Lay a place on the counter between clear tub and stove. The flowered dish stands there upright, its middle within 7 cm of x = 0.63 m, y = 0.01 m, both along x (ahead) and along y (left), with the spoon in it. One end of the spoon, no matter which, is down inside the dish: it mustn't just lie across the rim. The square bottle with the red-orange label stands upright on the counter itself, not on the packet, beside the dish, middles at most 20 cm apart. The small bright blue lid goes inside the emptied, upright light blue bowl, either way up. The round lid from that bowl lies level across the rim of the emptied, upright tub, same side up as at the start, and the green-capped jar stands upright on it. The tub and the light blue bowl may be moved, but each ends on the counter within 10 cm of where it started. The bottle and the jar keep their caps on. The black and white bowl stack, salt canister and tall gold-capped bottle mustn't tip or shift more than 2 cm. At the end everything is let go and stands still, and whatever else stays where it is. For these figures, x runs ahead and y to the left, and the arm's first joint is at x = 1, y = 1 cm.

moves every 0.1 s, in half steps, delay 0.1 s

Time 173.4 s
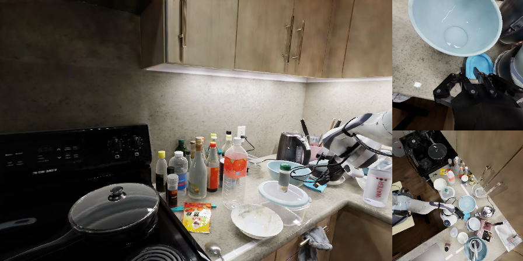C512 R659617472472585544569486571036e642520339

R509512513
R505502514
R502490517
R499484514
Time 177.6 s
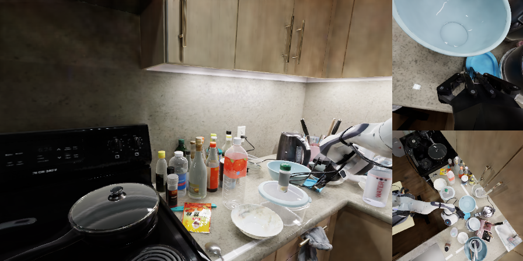C512 R658623474473585545571486569013e642528339

R502504496
R502504496
R502504496
R502502496
R502502496
R502502496
R502502496
R502502496
R502502496
R502502496
R502502496
R502502496
R502502496
R502502496
R502502496
R503498492
R503494489
R505490482
R507484475
R507480469
R507474466
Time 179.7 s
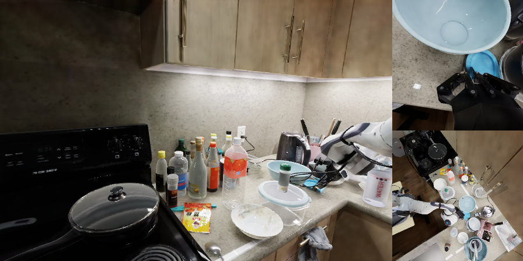C512 R659623473473585545571486569013e643527339

R503470462
R500466459
R499460452
R499454443
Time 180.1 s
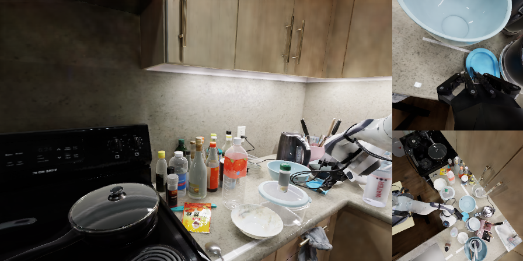C512 R662623468473586544571486569013e643520338

R501444439
R500434438503502503490
R495408450503506506490
R489386461502510509490
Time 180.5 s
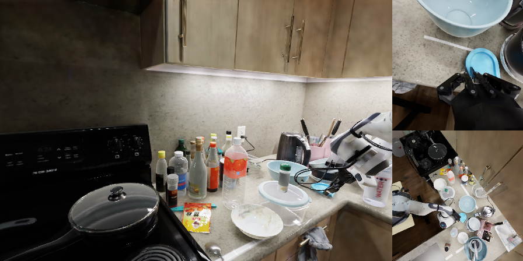C512 R665622460473586543571487569013e643510337

R485352475502516511490
R482326484501524516490
R482358487501520513490
R459362497501524518490
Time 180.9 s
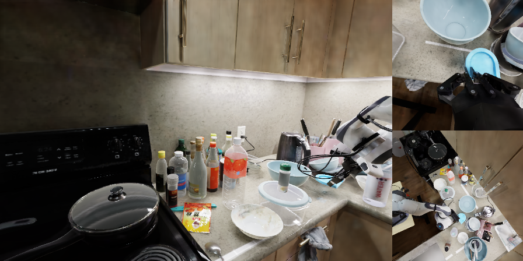C512 R666606459473585546577490564013e643498334

R436368507499530523490
R414398522499532523490
R401426531501530518490
R398452537502526517490
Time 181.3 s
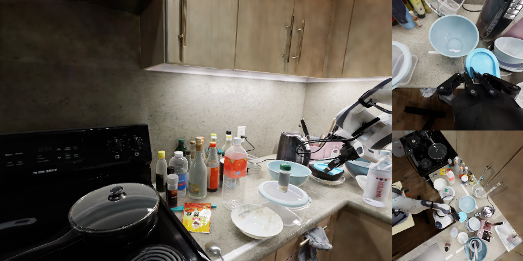C512 R659592461471582549584498554013e640489330

R427468530502522511490
R432474535504522510490
R433476543505524512490
R423478552507526513490
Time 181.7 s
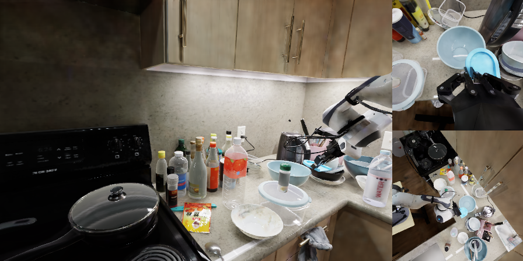C512 R646590464470581551589504546013e634489331

R434478550507520510490
R428478558509520510490
R427478565511522512490
R418478570509524513490
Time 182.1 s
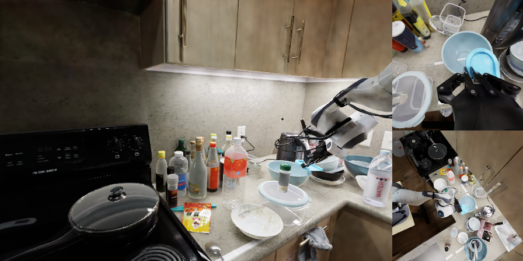C512 R636591468471579554592508538013e629491332

R432478562509520510490
R429482565509520513490
R426488568509522516490
R444486560509520513490
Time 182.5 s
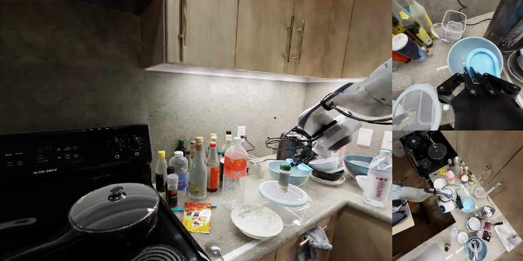C512 R626592474471577557594512531013e625495334

R454504556508516514490
R463520551506514516490
R477534546505510520490
R484540542505508520490
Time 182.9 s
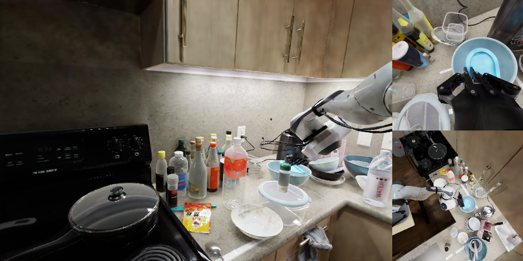C512 R620597477470576558595518525013e623502336

R490526539505506517490
R490514536505504517490
R487504536506504516490
R483498535506502516490
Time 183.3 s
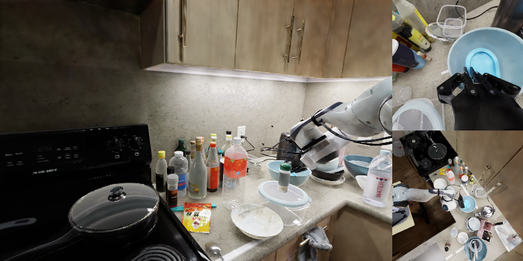C512 R620606479468575558595524522013e625510338

R483490532507502513490
R486492529507502510490
R488492525505502509490
R488492522507502507490
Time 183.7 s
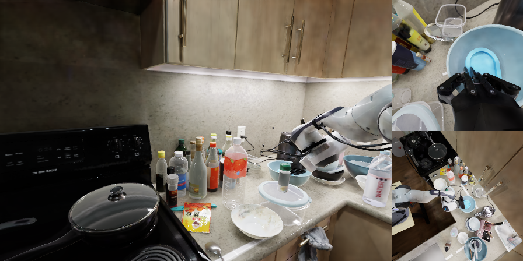C512 R619609480465574558594527522013e626514339

R488492522505502506490
R489494521505502506490
R491498519505502506490
R491494517505502506490
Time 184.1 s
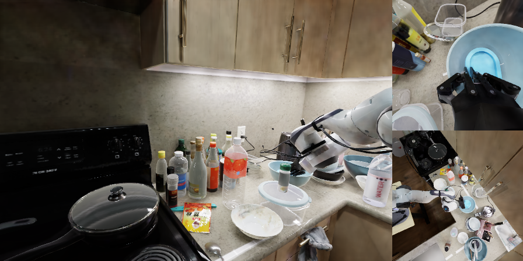C512 R619610481465573558594527522013e626516339

R492492515504502504490
R494488517504502504490
R494486517504502504490
R492486515504502504519
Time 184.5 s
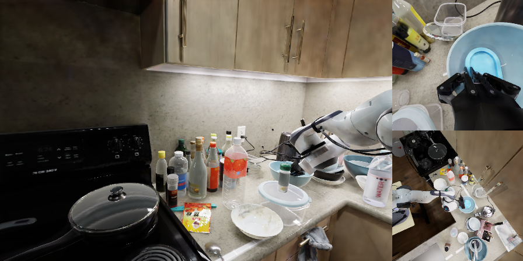C512 R619611481465573558593528522013e626518339

R494486514504502504519
R494486514504502504519
R494484511504502504511
R493486510
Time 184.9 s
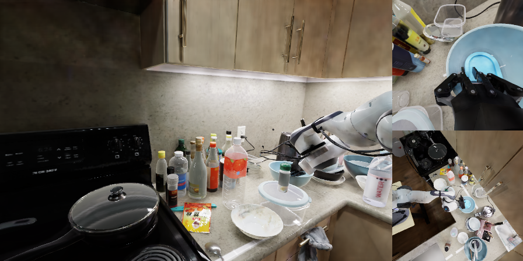C512 R619611482464572559593529522030e626519339

R494490505
R497496503
hold
hold
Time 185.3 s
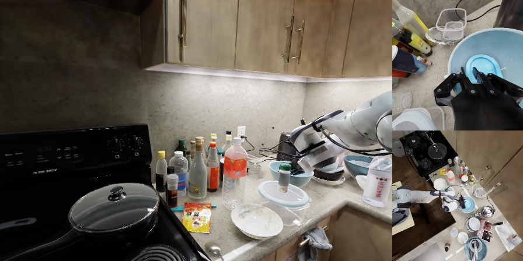C512 R618610483463571560593530522032e627519339

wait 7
R503476497
R506452497
R510408491500498497500
R513372482499496496500
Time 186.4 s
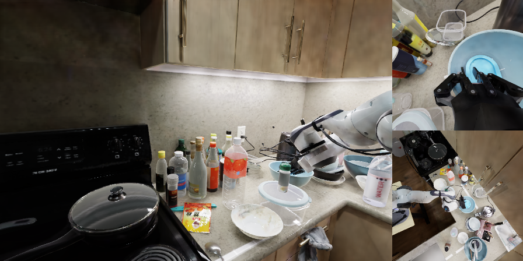C512 R618607484464570561593529522032e627517339

R520370454495484483500
R523384427493474471500
R522420403489466461500
R520448392488464457500
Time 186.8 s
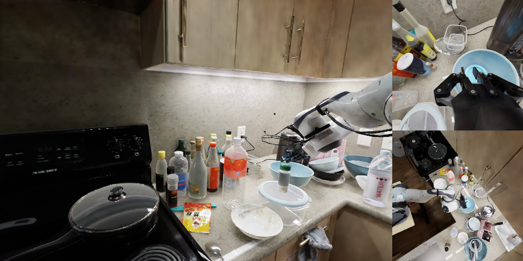C512 R621589484465570562593521529032e626505337

R519470385486462456500
R519476385488462454500
R520478383489462456500
R522474385490462457500
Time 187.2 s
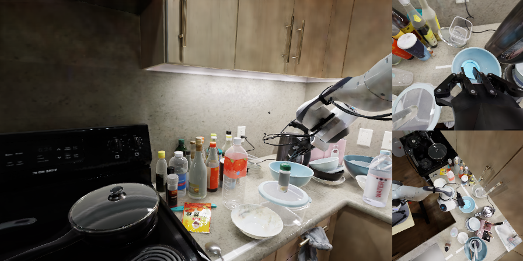C512 R624583475471578555589502545032e624492332

R520474383490460457500
R517474383492460459500
R512476380493458460500
R509478377492458461500
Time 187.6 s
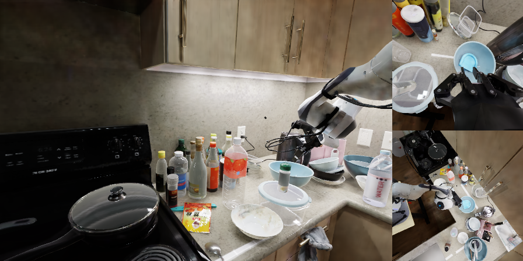C512 R626581464477584549577485561032e622482327

R505484376493456463500
R502486373494456464500
R495490368494454467500
R490494365494452470500
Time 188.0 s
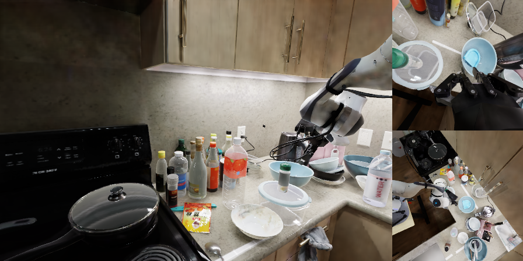C512 R625580452482588544558474577032e620474320

R486498364491450473500
R483500363493450474500
R489496391494464481500
R487496392495464483500
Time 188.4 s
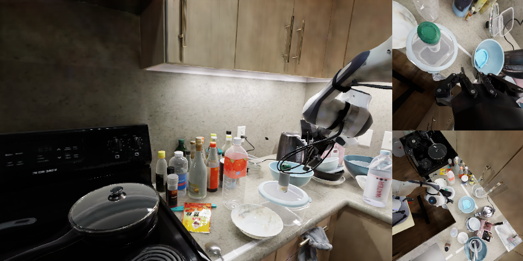C512 R622581438483591537535470589032e620467313

R483498388494460481500
R490498406495468486500
R484498400495464483500
R482498395495460483500
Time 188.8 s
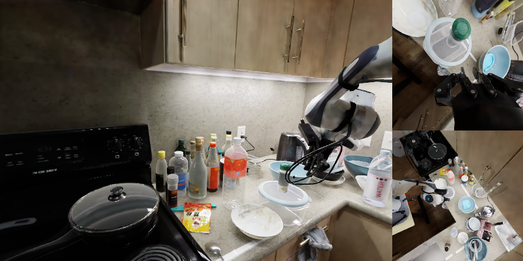C512 R619582428484593533517470594032e620462308

R475502384495452480500
R468502380495450480500
R464502378495448480500
R462502380497446481500
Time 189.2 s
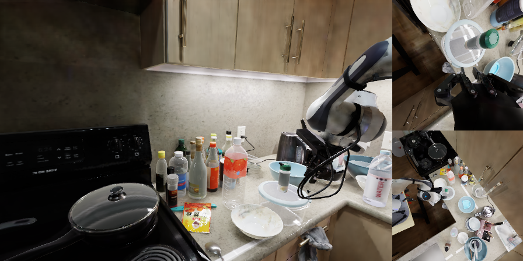C512 R614584416485595527492472596032e620458303

R459502382497446481500
R459502385498446483500
R458502389498446483500
R455504392498446483500
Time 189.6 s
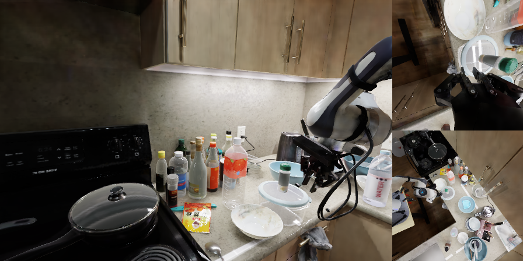C512 R606587403486597522465475590032e619455297

R452504395499446484500
R450504399499446484500
R446504403501446486500
R446504406501444486500
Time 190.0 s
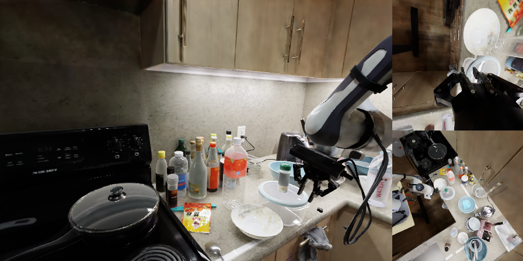C512 R596589392488598517440479577032e618453292

R444506410499444487500
R444506413499444487500
R469500434500462492500
R467502435500462492500
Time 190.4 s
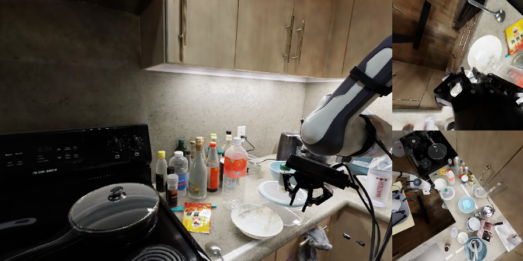C512 R585592381488598513421483558032e616452289

R465502432500456489500
R477500442500466492500
R469502436500462492500
R463502433500456489500
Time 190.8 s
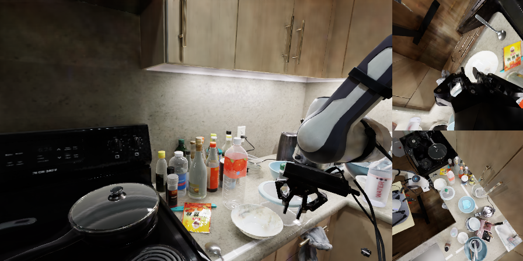C512 R577593375489599511411486543032e615452288

R477500445502466490500
R468500439500462492500
R464504435499458490500
R478500447500466492500
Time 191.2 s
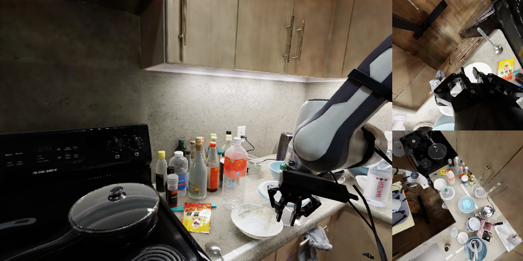C512 R569595368490599509404488525032e613452287

R473504441500462489500
R467508438500458489500
R459516432498450489500
R452524430498446489500
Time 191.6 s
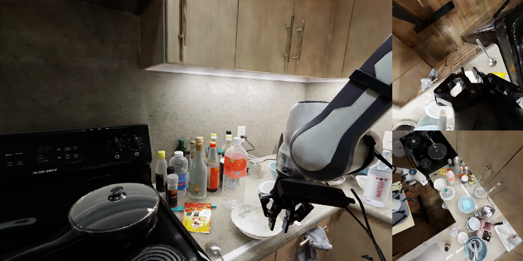C512 R561596362492599508401491506032e611452286

R453536437496444490500
R458546446496444493500
R461556460496446496500
R464558473497450497500
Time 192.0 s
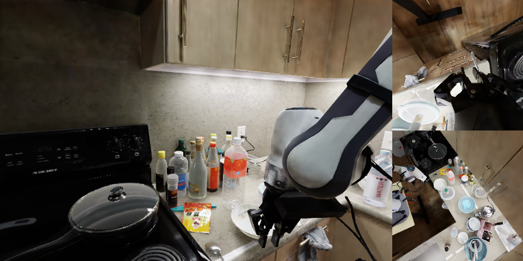C512 R552600352492600504403494478032e607453287

R472552485497460497500
R478548491497466500500
R483540496497470500500
R487536498497474500500
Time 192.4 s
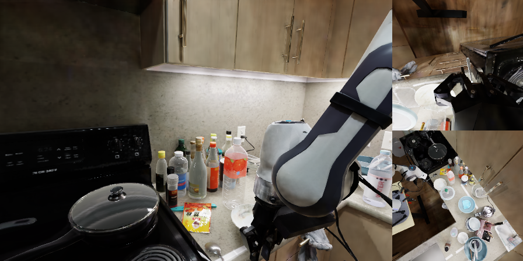C512 R546607348492600501409493459032e603457292

R493530498497478500500
R496526498500482500500
R500518500500488500500
R501516499500490500500
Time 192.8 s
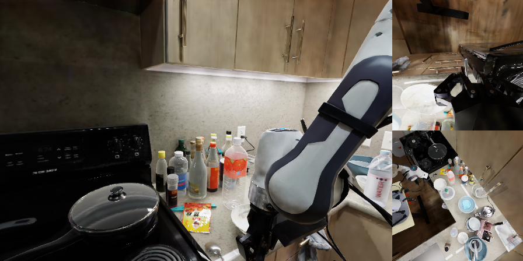C512 R543611348491600499414492450032e601459296

R500514497499488499500
R500516497499488499500
R500518497499486499500
R504514499499490499500
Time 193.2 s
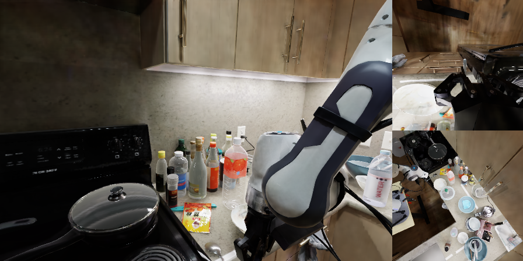C512 R541613347490600498416491446032e600461297

R508510500500494497500
R511506500
R514504501
R514502501
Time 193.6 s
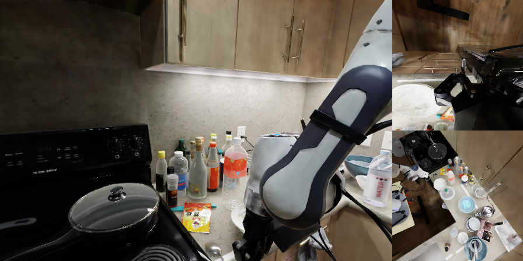C512 R540614347490599497418490444032e600462299

R514502501
R514502501
R513502499
R511502498
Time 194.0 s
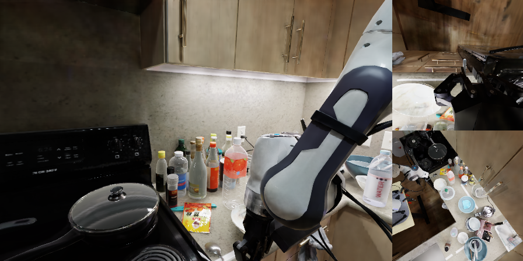C512 R541614348491600498418491443032e600462299

R507502496
R504500496
hold
hold
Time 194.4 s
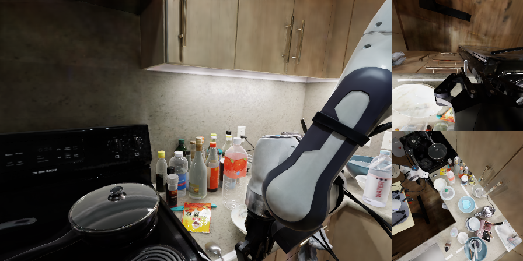C512 R542615347491600498419492442032e600462299

hold
hold
R499512501501500499500
R497526500503498497500
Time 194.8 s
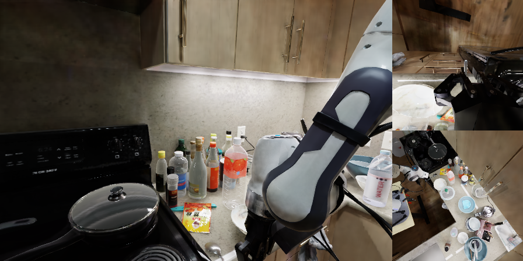C512 R542615347492600498418492443032e600462299

R496540501504498496500
R490552501506498495500
R489544502504498496500
R486542505
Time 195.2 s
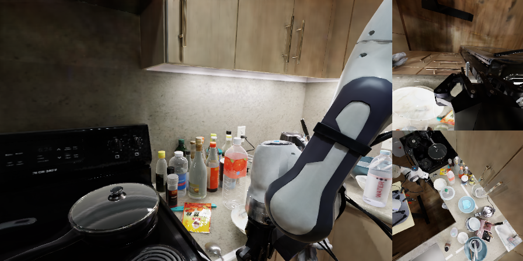C512 R543619347494600499419495442032e597464300

R483538511503498497500
R485534514
R485530514503498497500
R484528512
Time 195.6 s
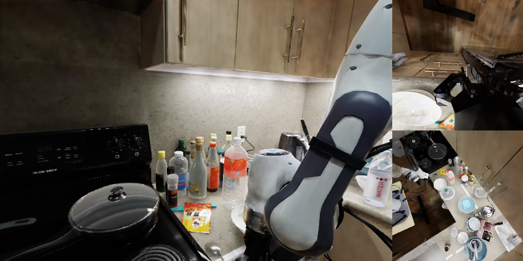C512 R543623346496600500419497441032e594467301

R485526511504498499500
R485528511
R485528511503498497500
R487526509
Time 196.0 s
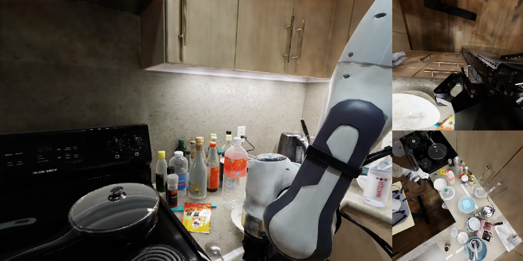C512 R542626347497600501419499441032e592468302

R485520511
R487514509
R488510511
R490508509
